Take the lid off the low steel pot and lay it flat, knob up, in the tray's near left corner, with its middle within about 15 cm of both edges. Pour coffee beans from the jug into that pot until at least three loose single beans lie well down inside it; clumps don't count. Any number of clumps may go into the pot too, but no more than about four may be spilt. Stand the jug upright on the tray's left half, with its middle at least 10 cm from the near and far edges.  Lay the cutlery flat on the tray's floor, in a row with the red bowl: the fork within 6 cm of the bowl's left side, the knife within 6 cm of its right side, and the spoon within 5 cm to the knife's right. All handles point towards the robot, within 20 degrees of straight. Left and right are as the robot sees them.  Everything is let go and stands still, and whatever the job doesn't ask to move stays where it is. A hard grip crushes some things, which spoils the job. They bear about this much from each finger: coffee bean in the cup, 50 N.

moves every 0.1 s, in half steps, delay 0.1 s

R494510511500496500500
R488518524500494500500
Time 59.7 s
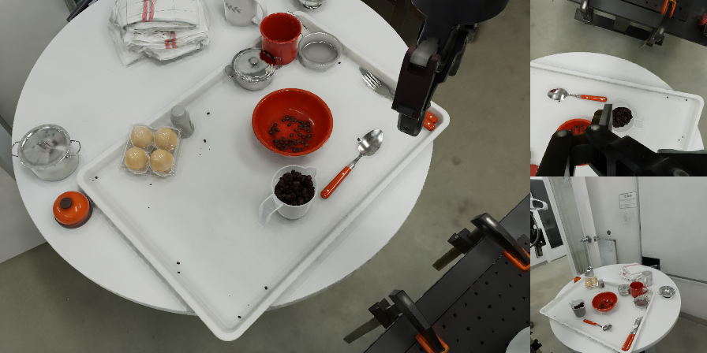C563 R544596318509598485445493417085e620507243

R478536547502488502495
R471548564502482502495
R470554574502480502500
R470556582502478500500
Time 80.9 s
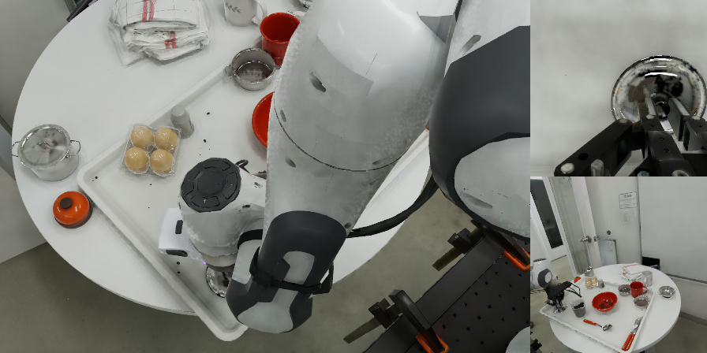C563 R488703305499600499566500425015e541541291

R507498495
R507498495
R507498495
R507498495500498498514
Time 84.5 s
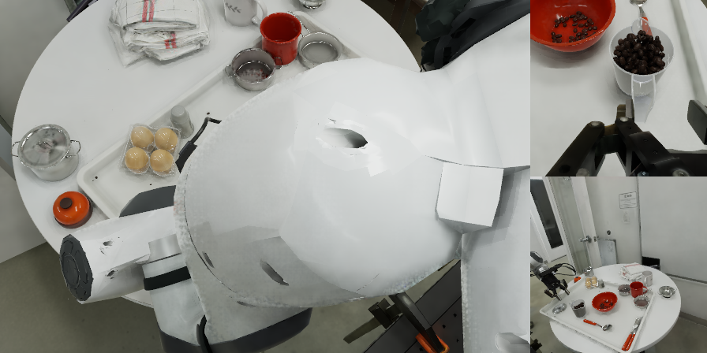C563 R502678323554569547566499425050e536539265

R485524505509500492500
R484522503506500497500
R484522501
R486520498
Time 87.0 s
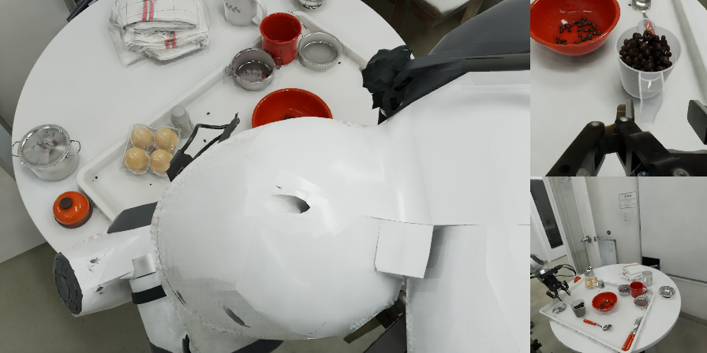C563 R500681324557565551566500425050e532544264

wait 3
R501506504
R503508508
R511516514
R516522522
R517528527
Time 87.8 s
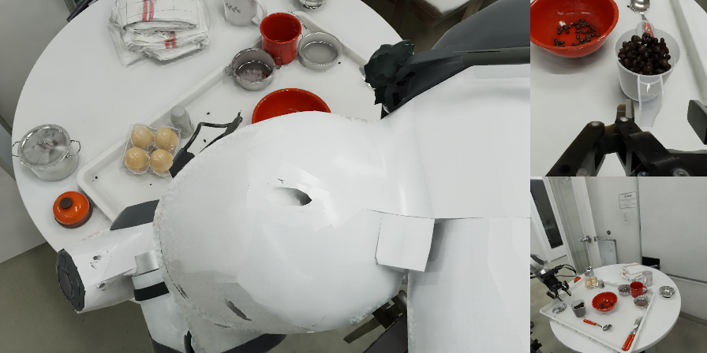C563 R502681325558565550566499425050e532544264

R518532531
R516532532
R514534532
R509532531504494499500
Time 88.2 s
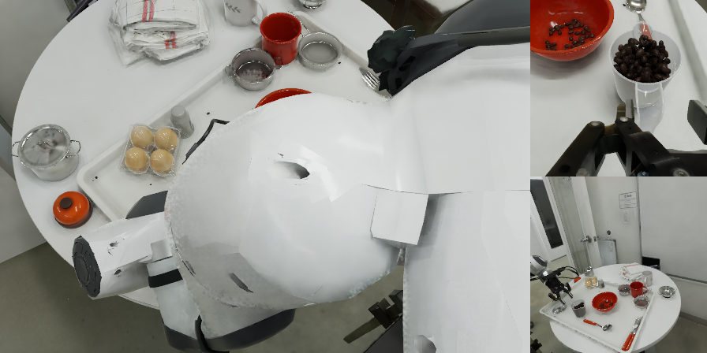C563 R505684327558566548564498423050e532544266

R507532529504494499500
R503528528504494499500
R501524526504494501500
R498520523504494501500
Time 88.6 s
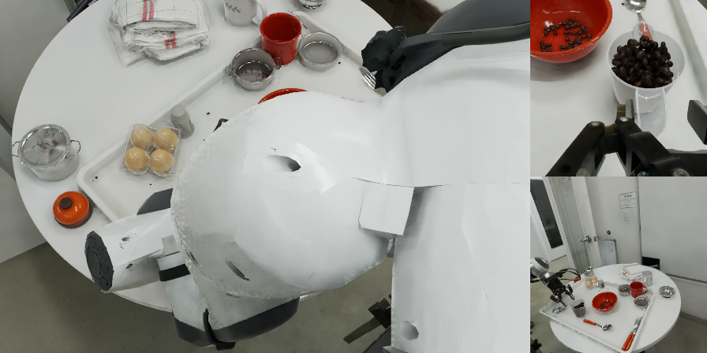C563 R508686329559566547564498423050e532545267

R495516519504494501500
R493514517504494501460
R493512517506494499460
R493512517506494499460
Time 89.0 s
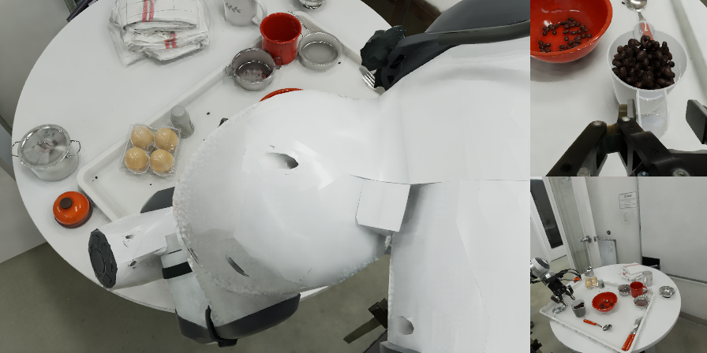C563 R508687329559566547564498423042e532546268

R493512516504494499463
R492510512504496501472
R493510507504498501474
R493510505504500501474
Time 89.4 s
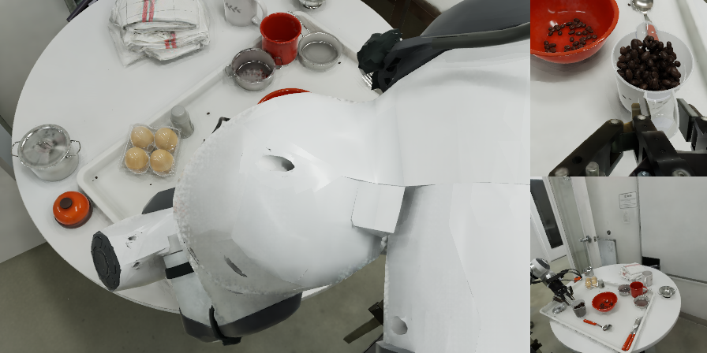C563 R508687331558565549566498425026e531546268

R494508503502500502475
R496508501
R498508500
R498508500
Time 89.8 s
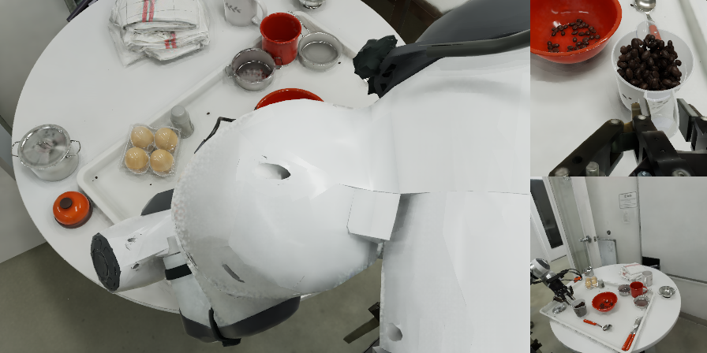C563 R507687331557565550566499425026e531547267

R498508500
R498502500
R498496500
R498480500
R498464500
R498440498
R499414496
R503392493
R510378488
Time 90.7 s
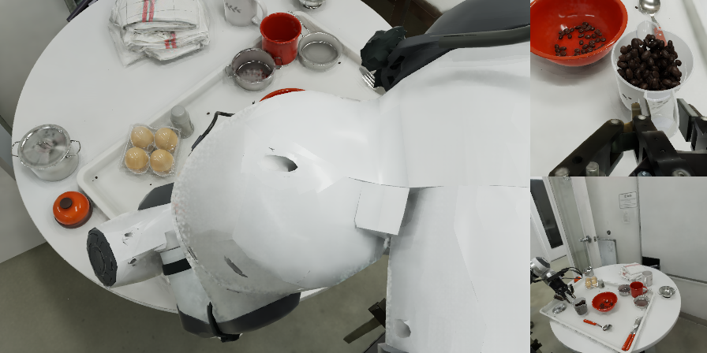C563 R505684333556565551566501425026e532545267

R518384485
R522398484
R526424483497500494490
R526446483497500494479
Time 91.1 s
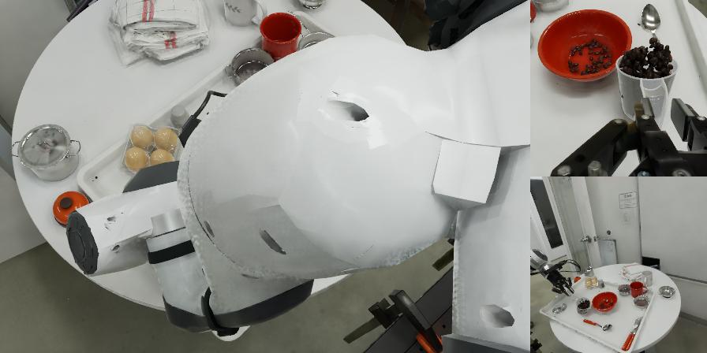C563 R504673333556565551566502425018e536538267

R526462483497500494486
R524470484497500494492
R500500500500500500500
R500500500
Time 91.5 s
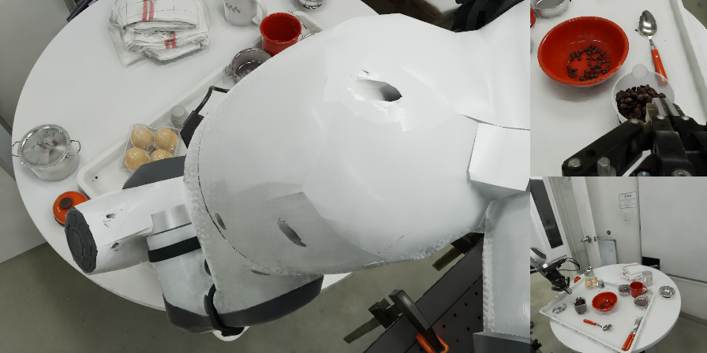C563 R505670333556565551566502425000e538536267

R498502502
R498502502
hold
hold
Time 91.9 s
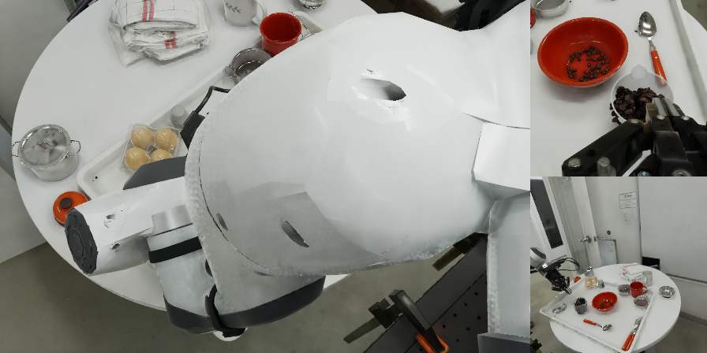C563 R505670333556565551566502425000e538536267

hold
R493508497500500500514
R488514492500498500506
R479524483500494500517
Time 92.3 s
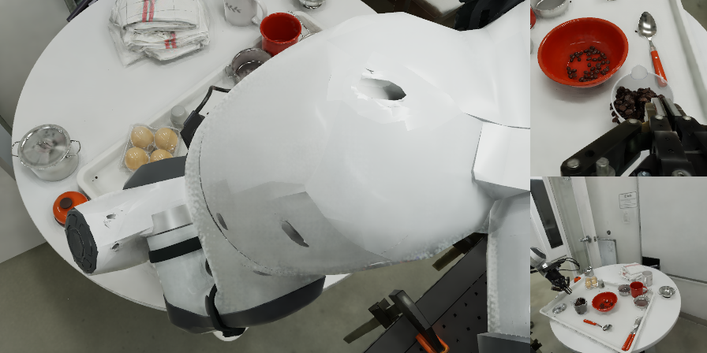C563 R505670333556565551566502425002e538536267

R469536475500490498509
R465542472500490498523
R463544474500490498513
R469536485502494500511
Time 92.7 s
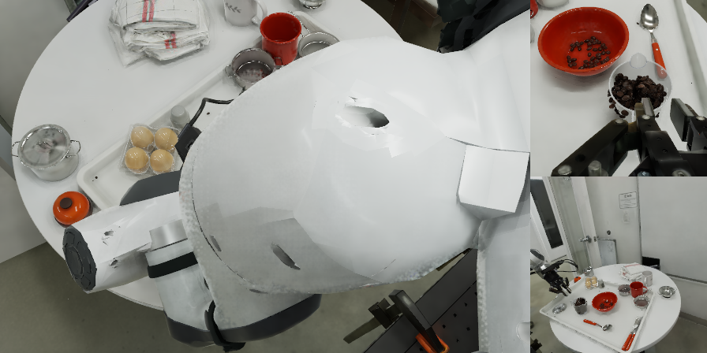C563 R503673329554565553569500428023e537537266

R470532489502494500511
R472530491502496500508
R474524492502496500508
R476524492502498500507
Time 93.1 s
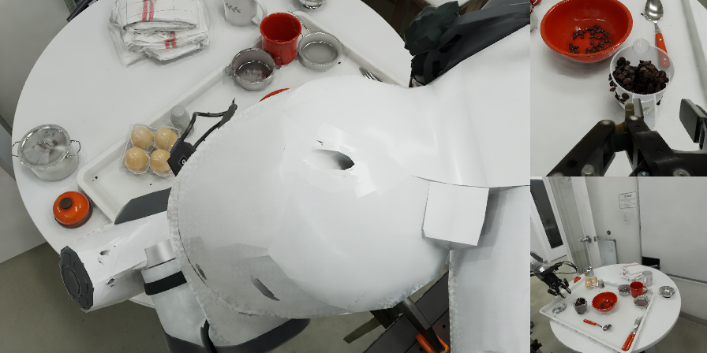C563 R501676327553565554572500430038e535540264

R476524492502498500506
R479522494502498500505
R478522492
R478522492502498500500
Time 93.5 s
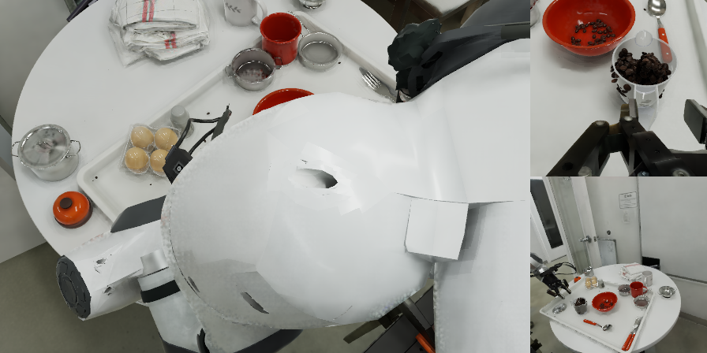C563 R499678326552565555573499431044e534541264

R480520491502498500506
R481520493502498500506
R483516497
R486514498
